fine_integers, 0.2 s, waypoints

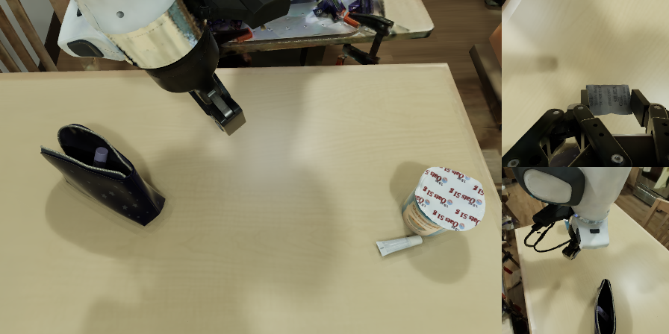R 450 -165 169, -13 26 -96, 87 50 2, 48. Camera 731 -159 550, -46 6 -89, 11 99 0
44968,-16527,16887,-14439,-25019,-2342,4782

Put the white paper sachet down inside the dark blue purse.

44025,-24578,18203,-12035,-27017,-1207,759
